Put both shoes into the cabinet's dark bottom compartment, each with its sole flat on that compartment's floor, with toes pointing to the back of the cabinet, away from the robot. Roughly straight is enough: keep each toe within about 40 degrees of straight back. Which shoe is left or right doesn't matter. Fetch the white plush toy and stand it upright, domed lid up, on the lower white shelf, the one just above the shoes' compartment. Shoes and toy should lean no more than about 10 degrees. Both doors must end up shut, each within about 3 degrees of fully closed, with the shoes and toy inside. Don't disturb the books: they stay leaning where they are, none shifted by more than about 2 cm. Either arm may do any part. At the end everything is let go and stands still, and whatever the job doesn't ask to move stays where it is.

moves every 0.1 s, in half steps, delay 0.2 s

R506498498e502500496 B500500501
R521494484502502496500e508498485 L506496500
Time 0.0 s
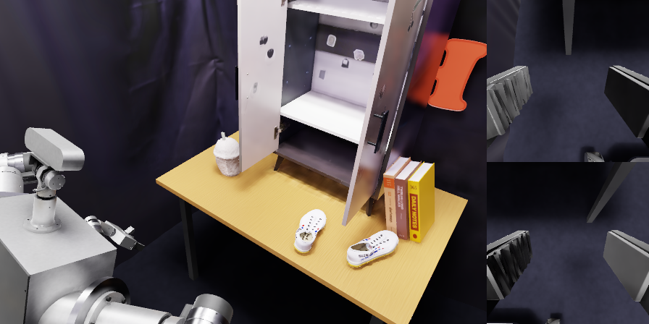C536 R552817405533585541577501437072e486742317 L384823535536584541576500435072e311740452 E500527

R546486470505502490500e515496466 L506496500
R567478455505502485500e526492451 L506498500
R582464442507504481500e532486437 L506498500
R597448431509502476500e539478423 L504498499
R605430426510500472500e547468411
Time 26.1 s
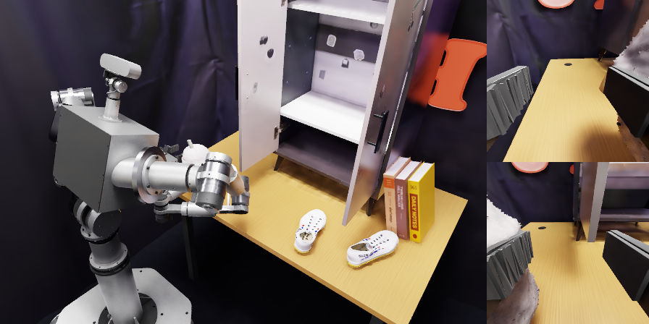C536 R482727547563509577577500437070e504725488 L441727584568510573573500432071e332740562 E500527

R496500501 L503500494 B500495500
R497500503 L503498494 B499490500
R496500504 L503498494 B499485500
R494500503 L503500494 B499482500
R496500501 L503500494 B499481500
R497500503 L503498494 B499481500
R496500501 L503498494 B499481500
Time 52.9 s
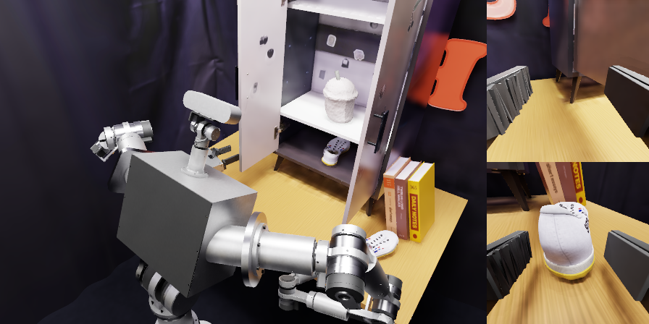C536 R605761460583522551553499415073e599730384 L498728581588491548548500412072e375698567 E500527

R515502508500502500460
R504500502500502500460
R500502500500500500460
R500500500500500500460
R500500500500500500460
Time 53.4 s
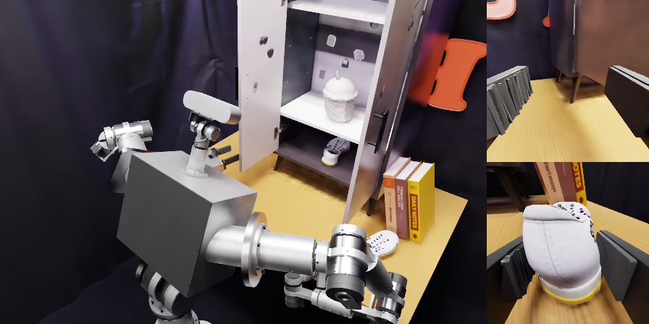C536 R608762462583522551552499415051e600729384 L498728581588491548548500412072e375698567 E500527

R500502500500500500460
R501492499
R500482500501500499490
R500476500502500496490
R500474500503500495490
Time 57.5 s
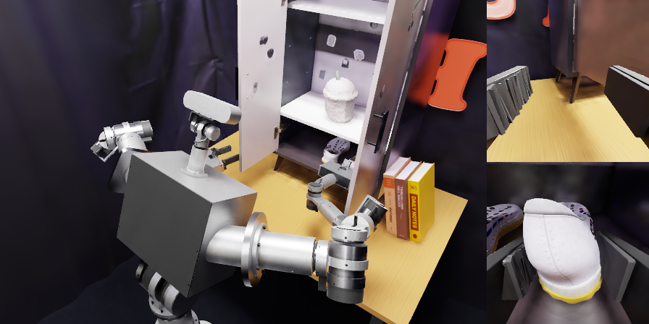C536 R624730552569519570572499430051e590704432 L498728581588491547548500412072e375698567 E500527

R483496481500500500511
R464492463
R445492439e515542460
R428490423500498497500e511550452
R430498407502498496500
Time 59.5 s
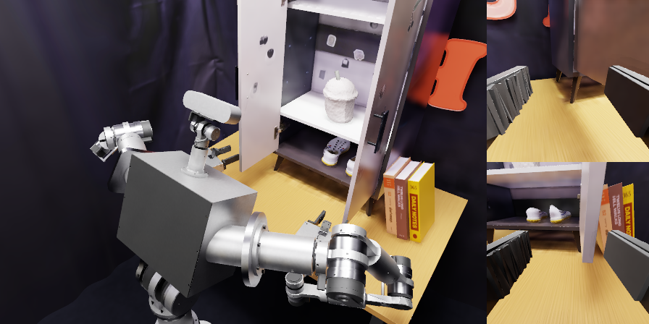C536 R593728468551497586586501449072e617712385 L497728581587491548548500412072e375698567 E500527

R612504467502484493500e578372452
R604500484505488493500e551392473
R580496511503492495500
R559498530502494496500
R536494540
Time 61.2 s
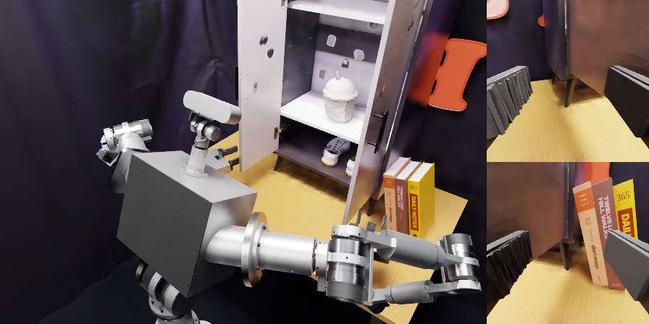C536 R615728480537490592593498463072e633690381 L508728577588491547548500412072e382706565 E500527

R444496564 L569494451497498500500
R448494568e468528566 L575494457e563560462
R458494573499504501500e465522569 L578492465497498500500
R463496579 L581492473497496500500
R476494581499508501500 L583492485499492501500
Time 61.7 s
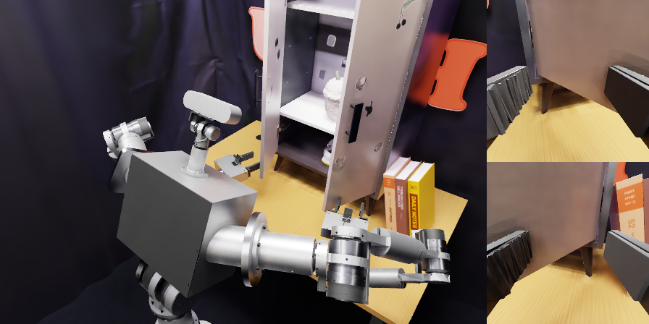C536 R602728497539493592592497460072e625700396 L527727565587493549549500413072e398721557 E500527

R484494584497512503500 L587492492499488501500
R497494583498514504500 L586494503497488500500
R505492584499514501500 L586490509497486500500
R515494583499518501500 L582490523499482501500
R523494579499522501500 L579490531497480500500
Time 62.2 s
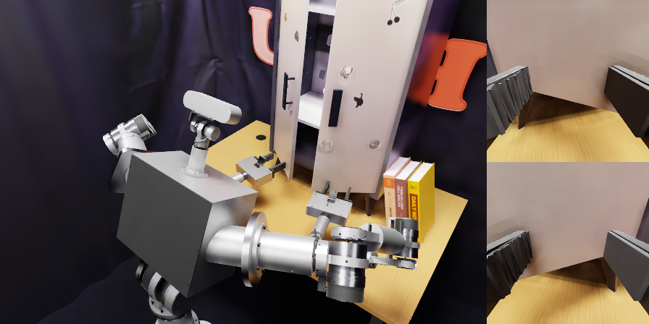C536 R598727520548495588588498452072e612705412 L549727564581496558558500418072e422728547 E500527

R529494571499524501500 L570490536497478500500e596494451
R532494563500526503500 L560492537499476501500e592488450
R523498541499520501500 L542496526499480501500
R514496525499512501500 L527494516497486500500
R508498512500506500500 L514494506499494499500
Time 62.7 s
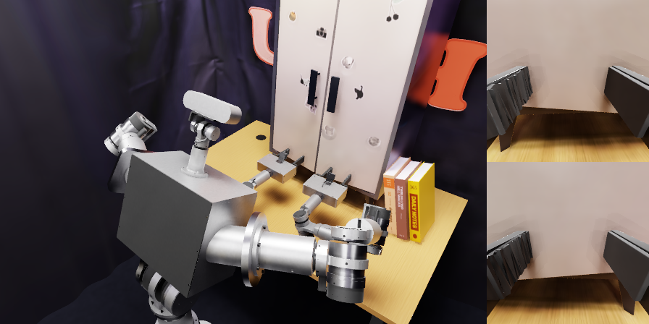C536 R606726538566497575575498434072e597707426 L566726574567498574574500433072e445727537 E500527

L504496499
hold
hold
R503500500 L501500501
R503500503 L504500504
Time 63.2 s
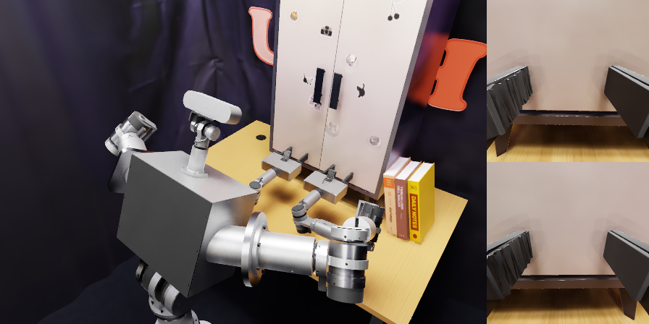C536 R607726539567497574574498433072e594706428 L567725574566498575575499434072e449725535 E500527

R504500504501500501500 L504500504
R505500503 L503500503
R504500502 L503500503
R503500503 L504500504
R504500504 L504498504
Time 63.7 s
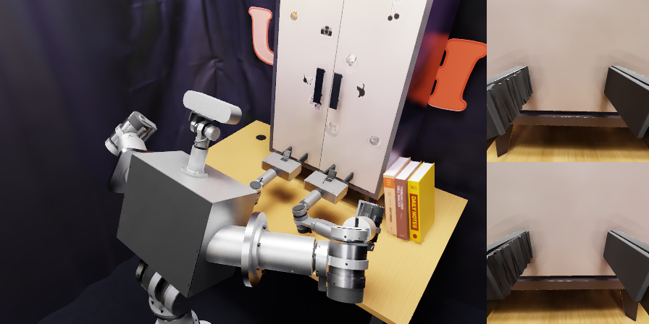C536 R607726539567497574574499433072e594706428 L567725576565498576576499435072e449725535 E500527

R504500504 L503498503
R503500503 L503500503
R503498503 L504500504
R500500500 L500500500
R500500500 L500500500
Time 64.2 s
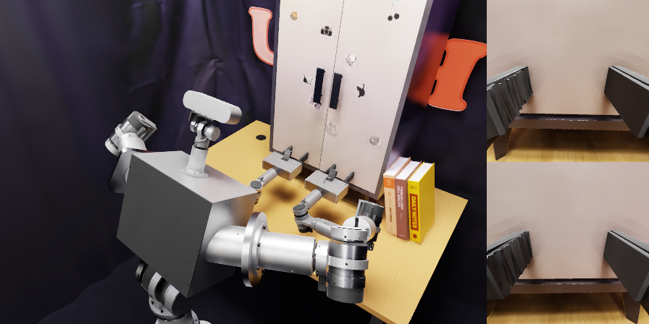C536 R608726540568497574574499432072e594706428 L568725576565497576576499435072e449725535 E500527

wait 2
R487500482 L485500486
R474502465 L469500471
R459504448 L453506454
R451502436 L441506443
R450504435 L439506441
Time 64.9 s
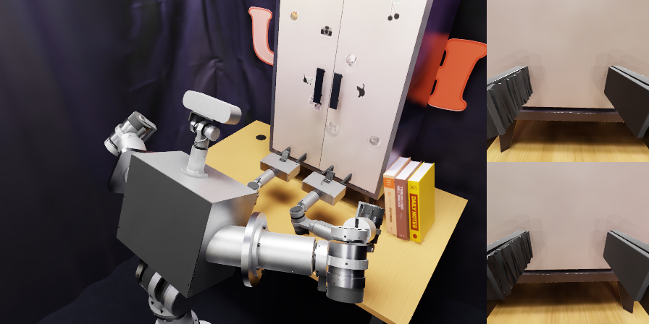C536 R601726532568497574574500432071e594709426 L561724569566497575575499434072e444728534 E500527

R451506439 L443506446
R461504454 L456504457
R472504466 L469506469
R485502484 L487504485
R496502498 L496502496
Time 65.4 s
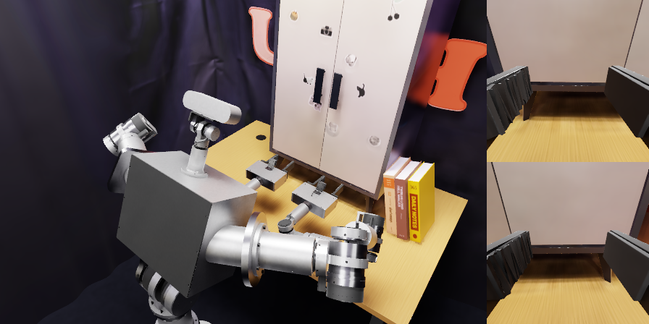C536 R592726519568497574574500432071e595712422 L549725558566497575575499434072e437733531 E500527

hold
hold
hold
hold
hold
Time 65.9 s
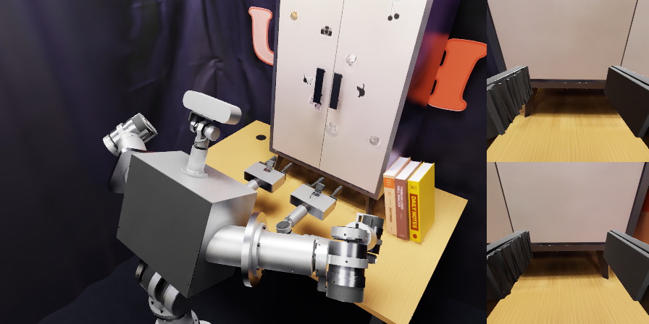C536 R592726518568497574574500432071e595713422 L549725557566497575575499434072e436734530 E500527

hold
hold
hold
hold
hold
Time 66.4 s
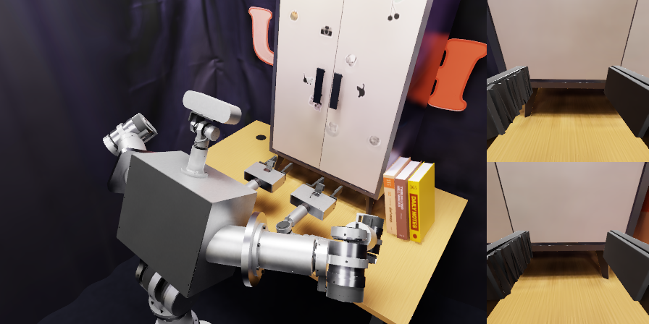C536 R592726518568497574574500432071e595713422 L549725557566497575575499434072e436734530 E500527

hold
hold
hold
hold
hold
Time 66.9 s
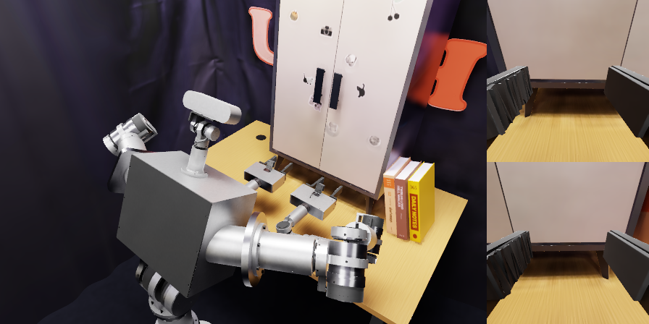C536 R592726518568497574574500432071e595713422 L549725557566497575575499434072e436734530 E500527

done
